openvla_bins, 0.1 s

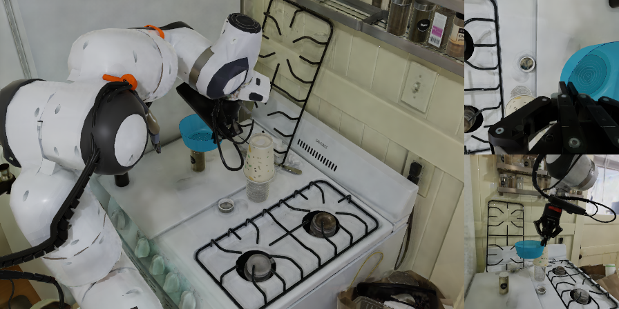R -37 -41 1301, -18 63 76, -61 -67 42, 4. Camera 1084, 0 -76 -65

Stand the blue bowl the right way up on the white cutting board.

122 136 134 128 123 123 0
